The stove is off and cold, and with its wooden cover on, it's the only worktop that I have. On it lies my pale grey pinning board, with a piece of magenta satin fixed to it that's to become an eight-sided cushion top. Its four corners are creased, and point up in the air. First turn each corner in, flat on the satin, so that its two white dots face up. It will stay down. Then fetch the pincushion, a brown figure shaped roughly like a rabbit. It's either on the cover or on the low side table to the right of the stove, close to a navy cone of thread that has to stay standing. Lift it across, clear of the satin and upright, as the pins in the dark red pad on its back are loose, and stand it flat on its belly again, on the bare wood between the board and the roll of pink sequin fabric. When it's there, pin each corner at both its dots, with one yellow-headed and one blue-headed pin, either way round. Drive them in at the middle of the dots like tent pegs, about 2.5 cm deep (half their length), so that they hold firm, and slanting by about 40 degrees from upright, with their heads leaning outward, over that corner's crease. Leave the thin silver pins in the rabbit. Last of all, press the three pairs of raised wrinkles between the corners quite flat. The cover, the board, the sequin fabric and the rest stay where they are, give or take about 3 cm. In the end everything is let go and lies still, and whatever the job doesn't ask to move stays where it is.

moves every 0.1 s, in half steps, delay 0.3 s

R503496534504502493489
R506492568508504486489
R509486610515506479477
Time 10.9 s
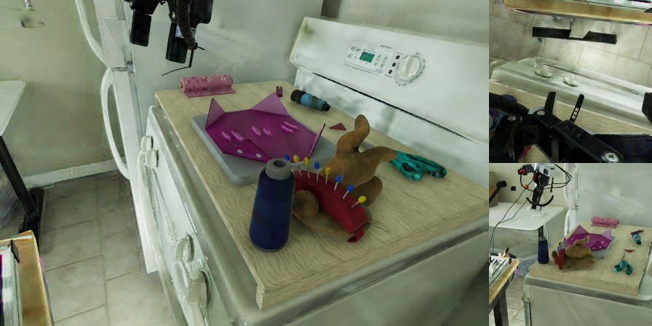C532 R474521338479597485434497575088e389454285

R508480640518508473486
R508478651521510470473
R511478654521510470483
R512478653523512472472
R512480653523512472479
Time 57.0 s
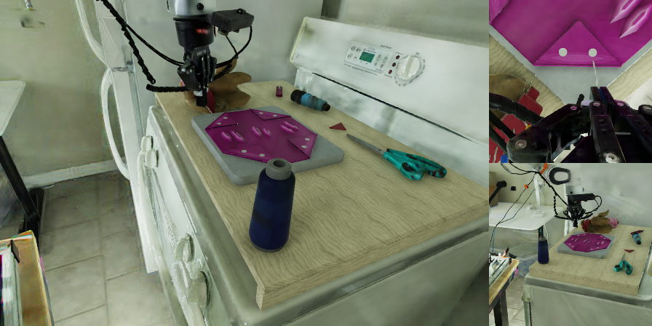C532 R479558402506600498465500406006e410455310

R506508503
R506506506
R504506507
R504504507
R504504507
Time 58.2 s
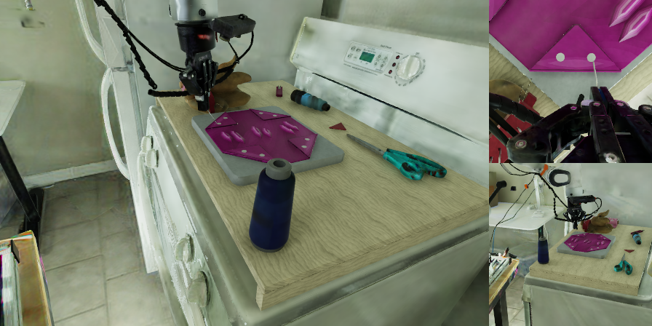C532 R480560401506600498464500407006e410455310

R501496501
R501496501
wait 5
R501504499
R506508497
R510514496
R514518494
R518522496
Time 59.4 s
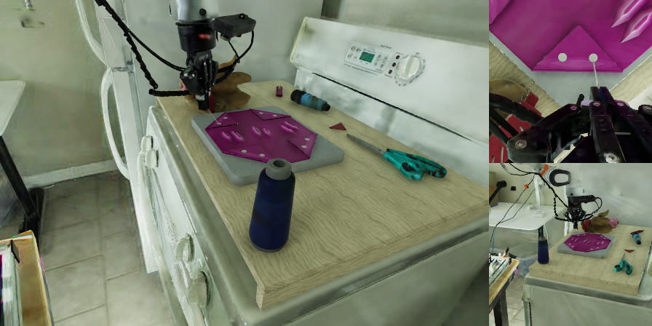C532 R480560402506600498465500406006e411455310

R520524497
R520524497
R521526496
R517520494
R514514497
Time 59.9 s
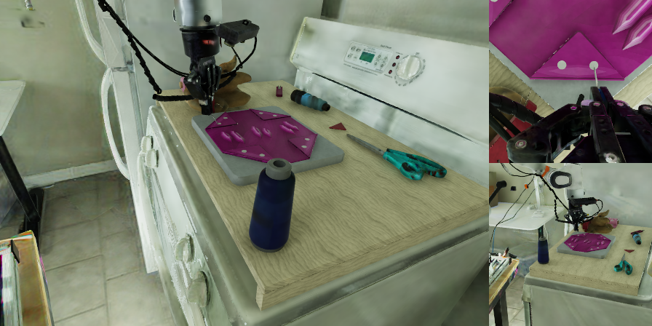C532 R482562401506600498465500406006e413455311

R510508499
R507506499
R507504499
R507504499
R507504499
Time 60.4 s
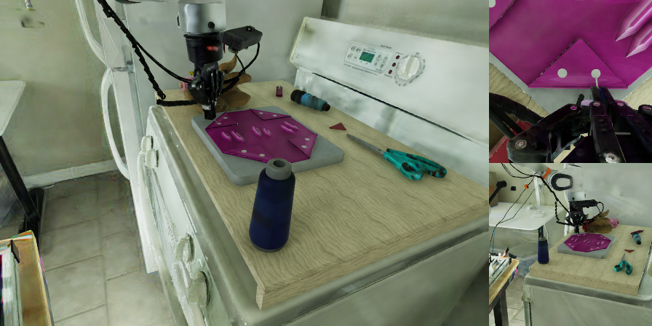C532 R484565401506600497465500406006e414456312

R506504497
R504502499
R501502499
hold
hold
hold
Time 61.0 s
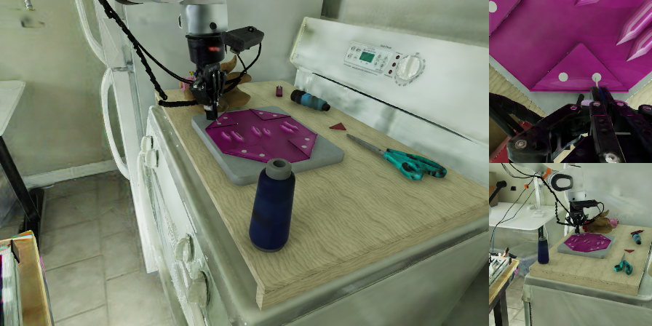C532 R485565400506600498465500406006e415456312

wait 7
R499502499500500500514
R499502499500500500514
R499502499500500500513
hold
R497494500
R499494501
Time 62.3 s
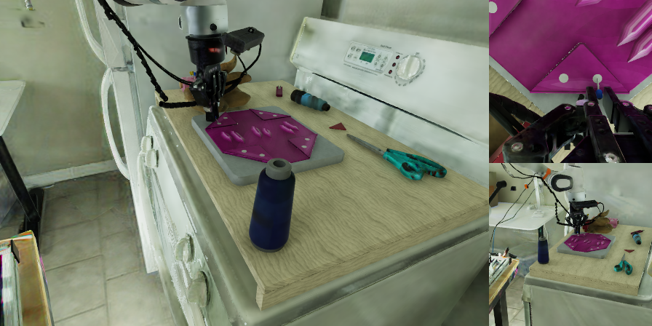C532 R485565400506600498465500406015e415456312

R499494501
R499494501
R499494501
R499494501
R499494501
R497494500
R497496500
R494468500
R493442501
R486404514503506503500
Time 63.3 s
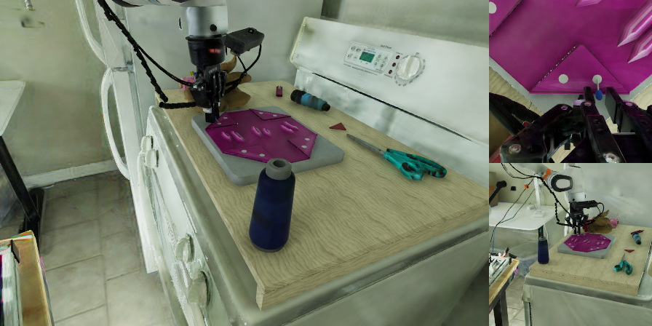C532 R485565400506600498465501406020e414456312

R476376527509510506500
R462382555518522510500
R449396577526530514500
R444438591530538518500
R444470596531540520500
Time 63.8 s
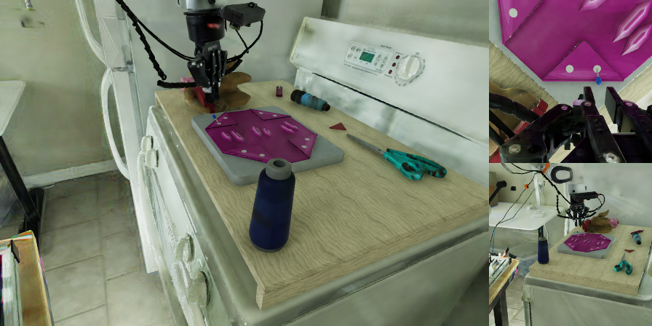C532 R485552403507600501463503407020e411455310

R447494599531542522500
R454506603534544522500
R458510605535544524500
R459514603535544527500
R458516602534544528500
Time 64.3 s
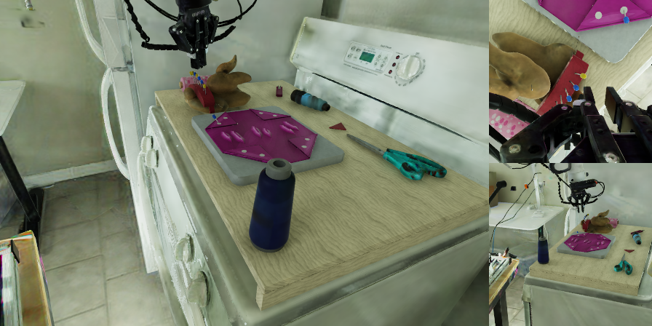C532 R475540419501598519444516419020e408454309

R457516603533544527500
R461524594527536524500
R464530585520528520500
R479542555511518514500
R492548534507514510500
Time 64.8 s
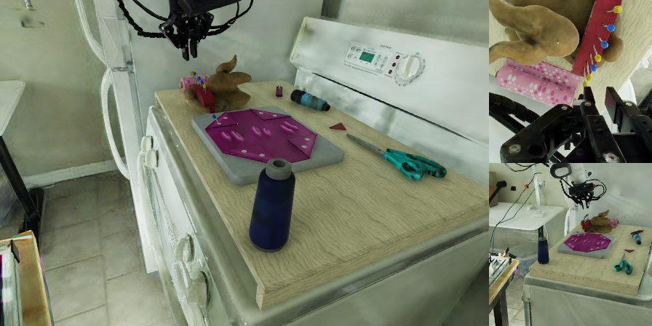C532 R467539437495592540424522439020e410455312

R500540520506510508500
R503530511504508507500
R500518508503506506500
R499512504501506504500
R499510504501506504500
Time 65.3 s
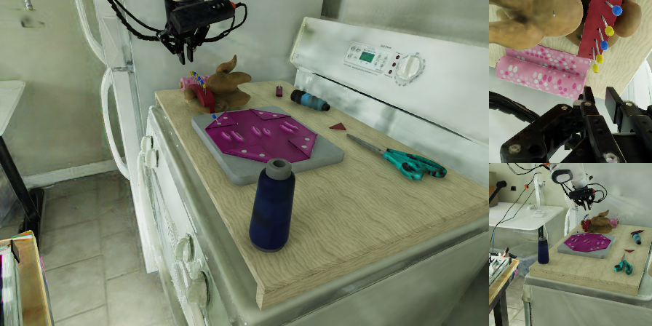C532 R464544445494589546418522447020e413456315

R499510504501506504500
R499510504503504503500
R499510504
R499508501
hold
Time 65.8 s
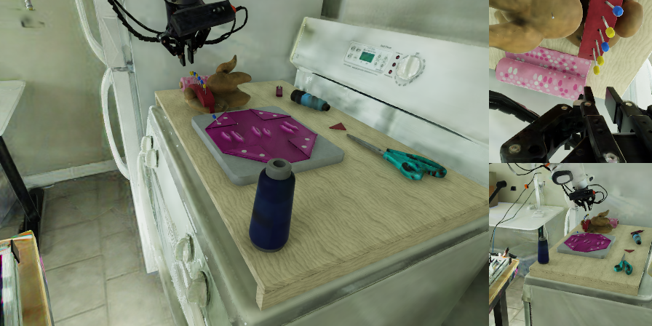C532 R464545446493589546417521448020e414457316

hold
hold
hold
R504508499
R506514497500502500500
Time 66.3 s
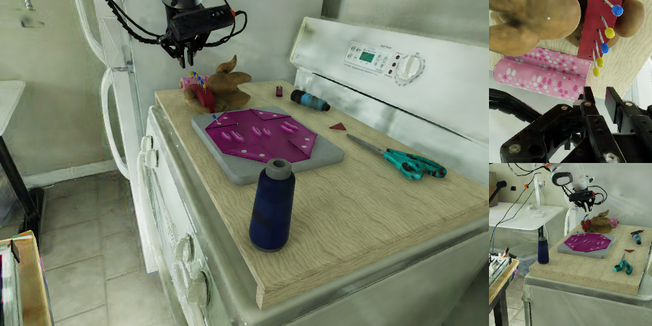C532 R464546446493588547416521449020e414457316

R508520497
R508522497
R508522497
R507518499
R507518499
R507518499
R504514499
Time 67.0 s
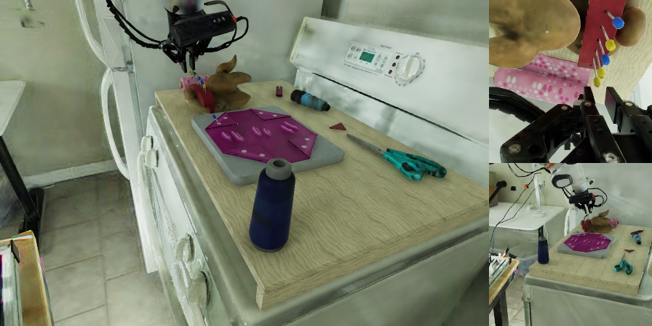C532 R465549446494588547416520450020e415457317

R504508499
R503504500
hold
hold
R503502500500498497481
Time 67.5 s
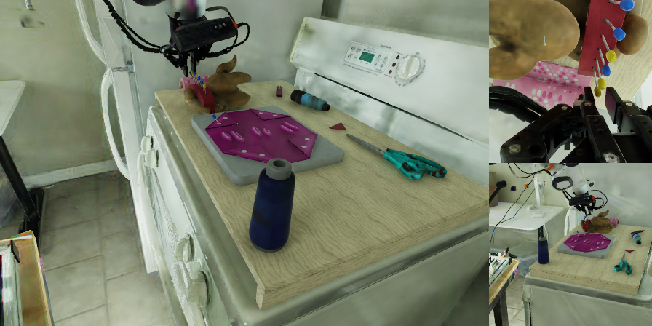C532 R466552445494588547415520451020e416458317

R503502500500498500481
R500502500500498500483
R500502500500498500493
R500500500500500500495
R500500500500500500495
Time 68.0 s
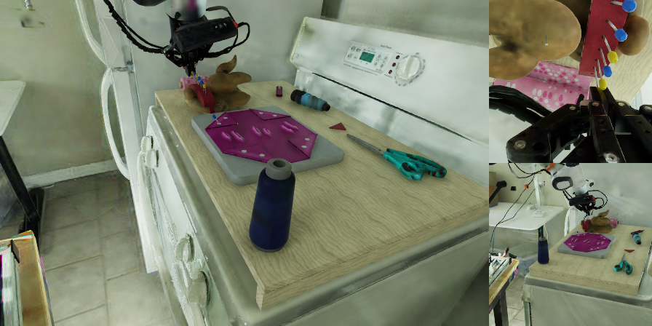C532 R466552446494588547415520451008e416458317

R500500500500500500495
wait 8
R496490501
R490480504
R486470506
R483458506
R476432507
R472410506
R480388489492496500495
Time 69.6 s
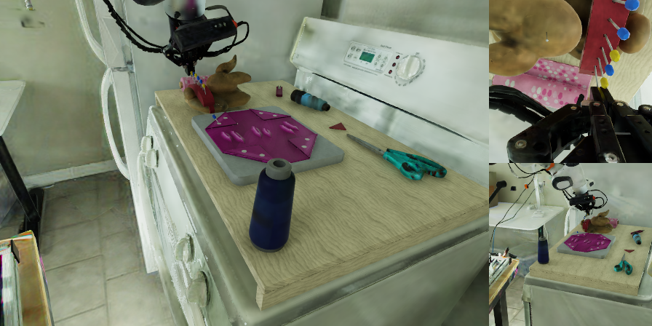C532 R465551446494588547416521450006e416457317

R494376469484490499495
R515402439476478493495
R535434419467472490495
R545468406465464487495
R549488405463460489495
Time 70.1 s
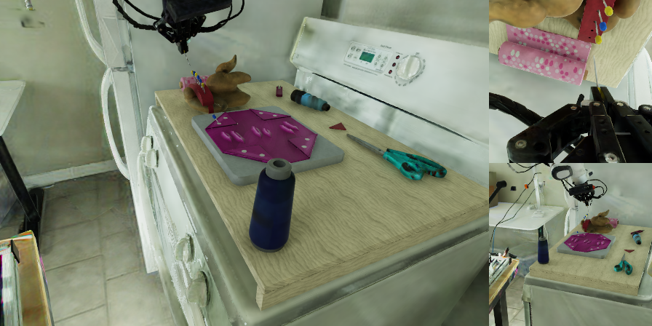C532 R461538448492588547418521447006e412456315

R551496406463456492495
R549496411463456492495
R552504414463454494495
R552512416465454496495
R549544425469462497495
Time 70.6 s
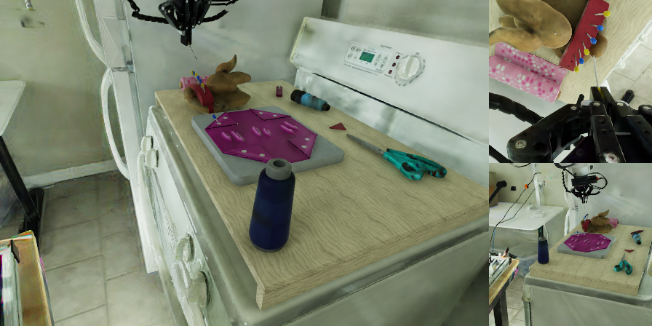C532 R467531433490595528433514427006e411455312

R546570433475470497495
R539590446482480499495
R532602450484486499495
R531592460489492497495
R532578467493496496495
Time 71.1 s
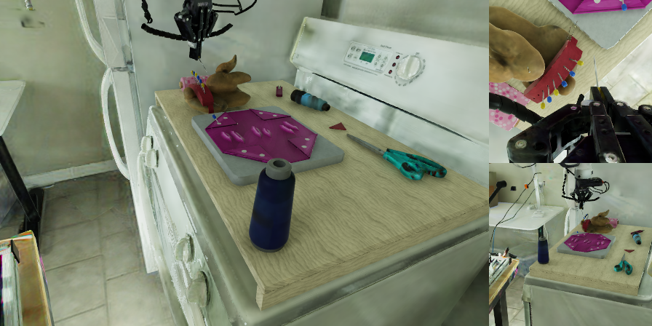C532 R474538418487599506457500410006e417457315

R532556473496498496495
R534538477497500494495
R534526480499500493495
R532520481499500493495
R525512483497500494495
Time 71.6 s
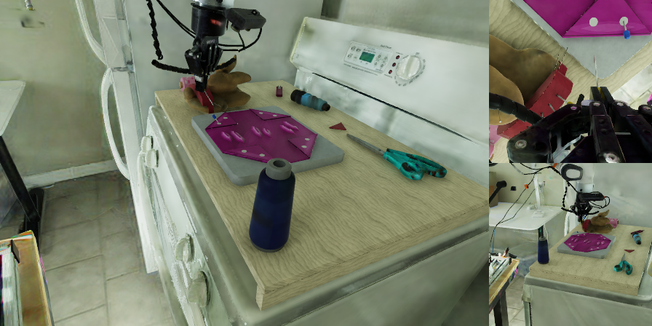C532 R477554414485599501462495408006e421459317

R521506484497500494495
R518502487497500494495
R517500489497500494495
R517500489497500494495
R517500489497500494495
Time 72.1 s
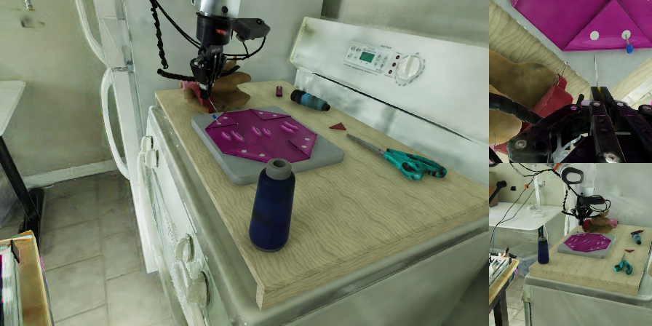C532 R480557412485599501462495408006e422459318

R514500491
R508498494
R501498499
hold
R496498501
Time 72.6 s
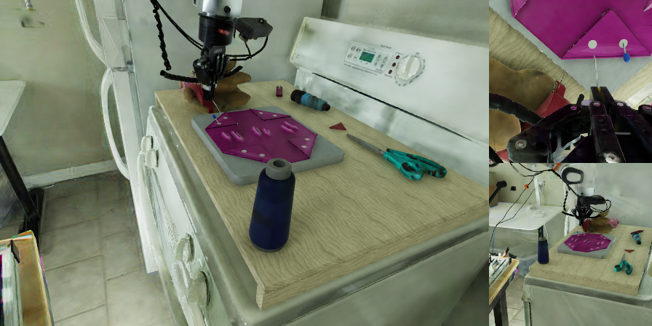C532 R482557411487599500462495408006e423459317

hold
hold
hold
hold
R504504499
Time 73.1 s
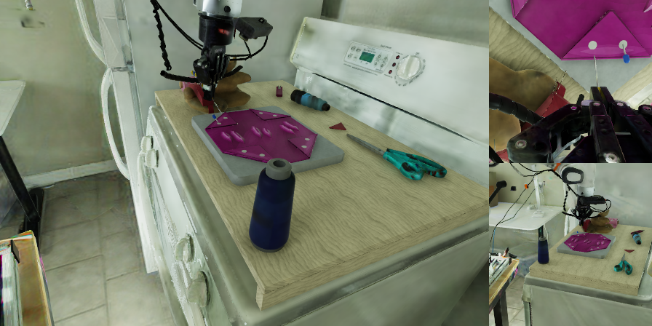C532 R482557411487599500462495407006e423459317

R507508499
R508512497
R510516499
R507514499
R504510501
R503508503
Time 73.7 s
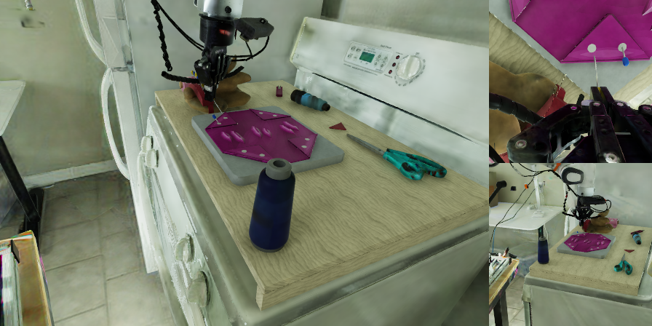C532 R483558411488599500462495408006e423459317

R503506503
R503506503
R503506503
R503504503
R503504503
hold
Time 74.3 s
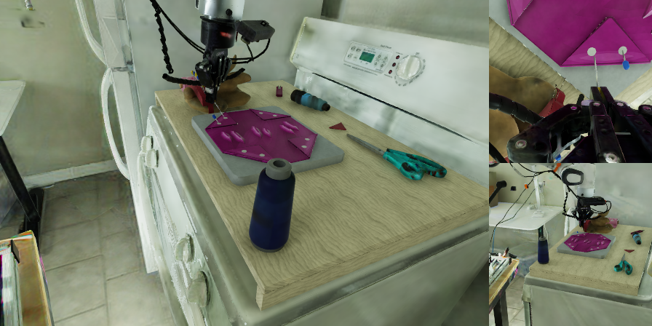C532 R483559410488599500461495408006e423459317

hold
hold
R501496501
R501496501
R501496501
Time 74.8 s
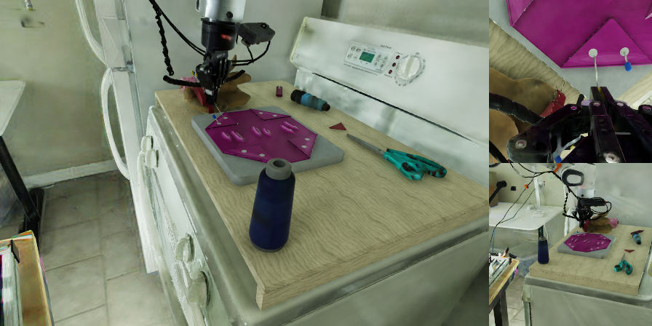C532 R483559411488599500461495408006e424460318

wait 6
R501504499
R503508497
R507512496
R511518494
R514522494
R517524494
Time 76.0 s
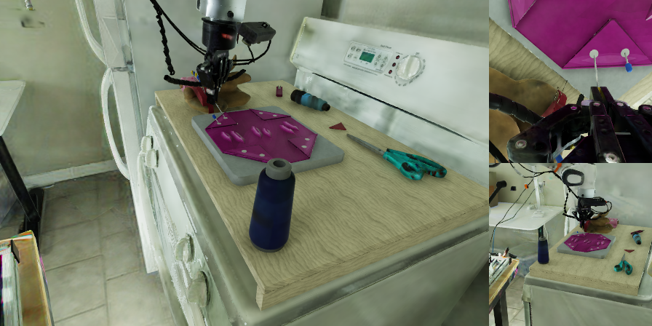C532 R484559411488599500461495408006e424460318

R518524496
R520526494
R516522496
R510516496
R506510497
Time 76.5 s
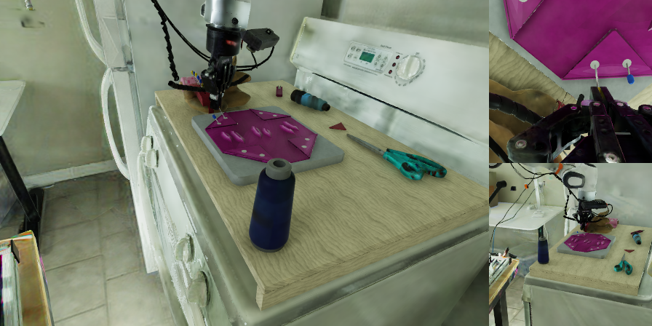C532 R486562410487599499461494408006e425460318

R504506499
R504504499
R504504499
R504504499
R504504499
R503504497
R503502497
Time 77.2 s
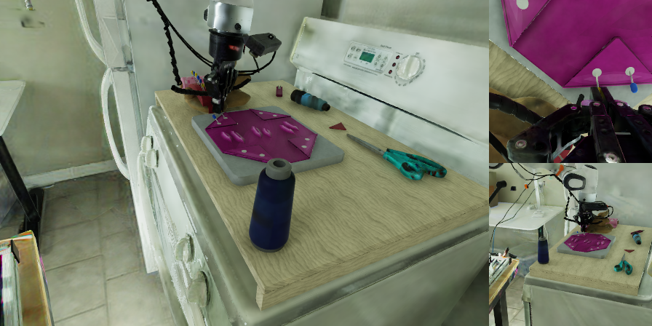C532 R487564409487599499462494408006e427461319

hold
hold
hold
hold
R496502499
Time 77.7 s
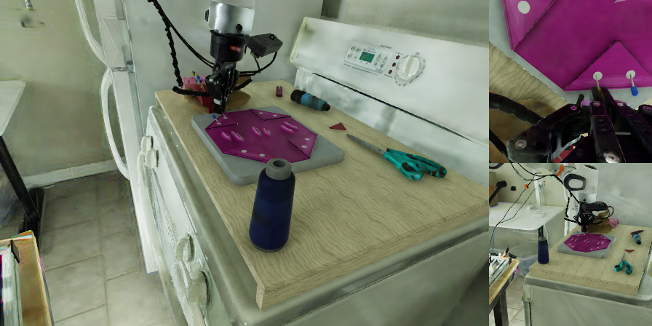C532 R488564409487599500462495408006e427461319

R496502499
R496502499
R496502499
R496502499
hold
R496502499500500500514
R496502499500500500514
R496500499500500500513
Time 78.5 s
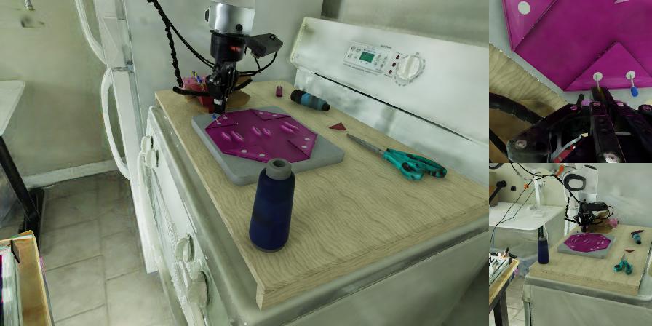C532 R488564409488599500462495408006e427461319

R500496500
R501490501
R503490503
R501490501
R501490501
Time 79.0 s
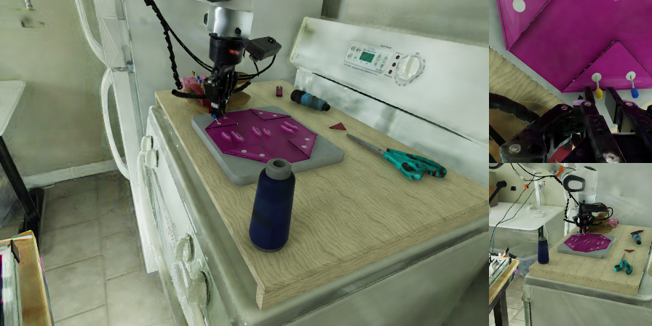C532 R487566409488599499462495408020e427461319

R501492501
R501494501
hold
hold
hold
R503476500
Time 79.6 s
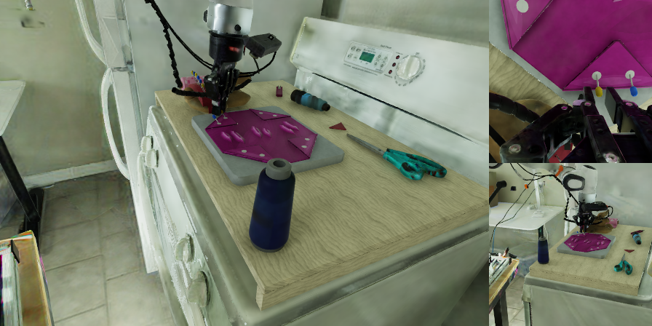C532 R488565409488599500462496408020e426461318

R506450500
R500410508503506503500
R493382516507510501500
R473380535516522501500
R456390550523532503500
R442428561525540506500
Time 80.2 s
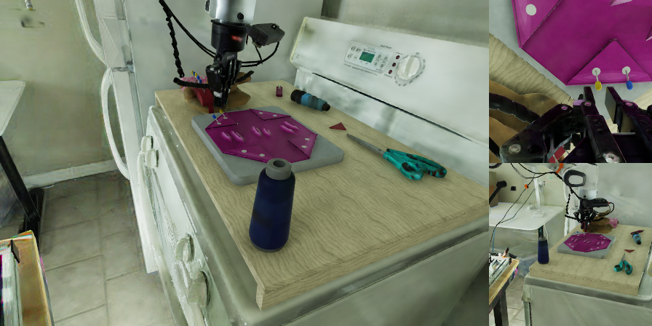C532 R489558410489599501461496408020e425460318

R438462565527544507500
R441490571530546507500
R442508567530548507500
R444512562531548508500
R444510560530548510500
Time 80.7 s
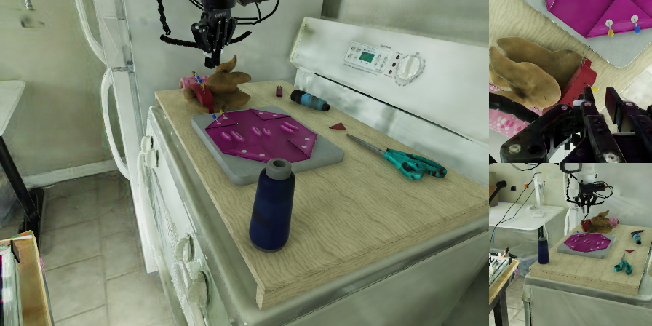C532 R482540420489598517445508417020e418457314

R442506558531546511500
R442504558531546511500
R446510554527540510500
R449516548520534508500
R466528528513524507500
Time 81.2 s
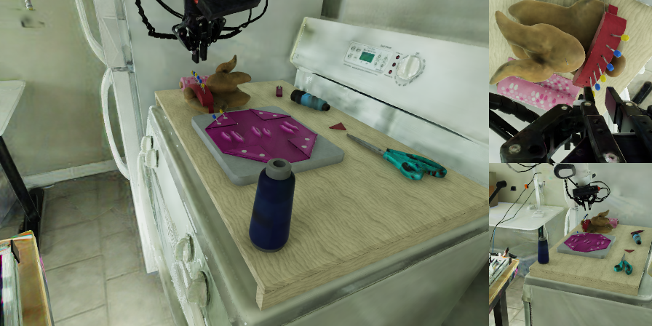C532 R473540435490591539425519437020e414456313

R480536514507516504500
R494530503506510503500
R499522501503508503500
R497512503503506503500
R499508504501506501500
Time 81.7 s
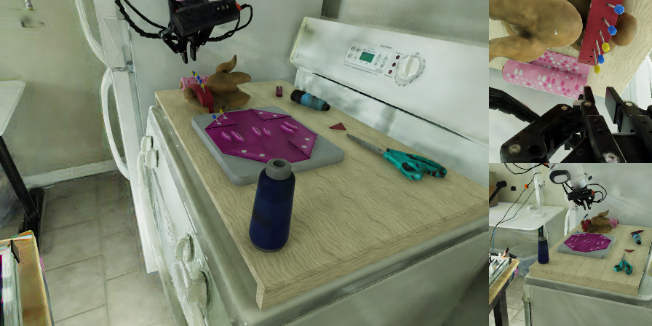C532 R466543442493587549416521450020e411456313

R499508504
R499508504
R496508504
R496506504
R497504503
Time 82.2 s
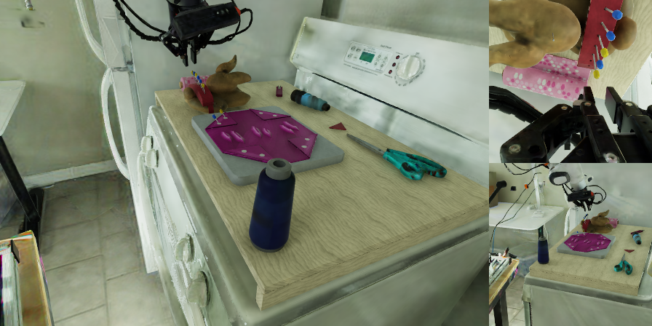C532 R467544442493587550416521451020e411456313

hold
hold
hold
hold
R503508500500502500500
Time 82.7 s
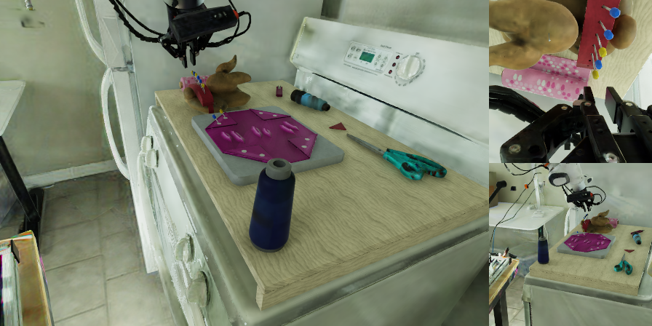C532 R466545442494586550414521453020e411456313

R504516501
R506520503500504500500
R506522503
R506522503
R504518501
R504516501
R504516499
R503512500
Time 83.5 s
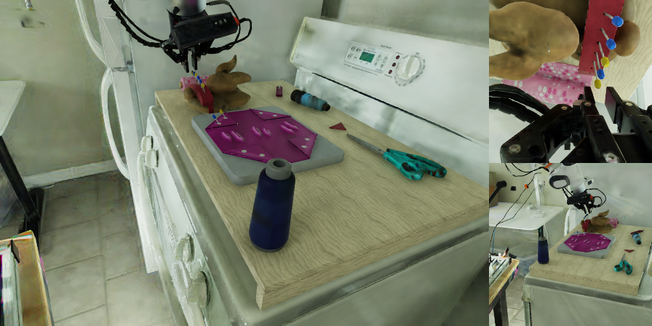C532 R467548443494586551413521455020e413456314

R501506499
hold
hold
hold
R500500500501500499481
